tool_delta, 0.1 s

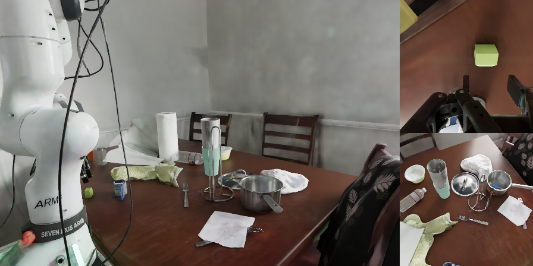R -475 361 912, 22 98 4, -20 1 98, 51. Camera 443, -1 21 98, 100 4 0

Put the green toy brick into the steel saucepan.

R514503500500502500501
